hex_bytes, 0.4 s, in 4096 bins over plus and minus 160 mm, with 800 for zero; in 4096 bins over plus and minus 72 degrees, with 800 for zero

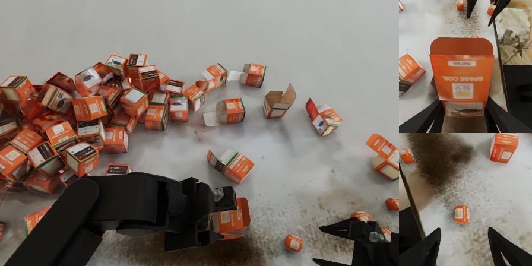R 259 511 72, -64 70 31, 44 0 90, 60. L 47 453 102, 71 71 2, 4 -1 -100, 47. Camera 579, 3 84 54, 100 -4 0

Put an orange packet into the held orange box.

7FA8027FC80080080062780780080B7FF8017FB978
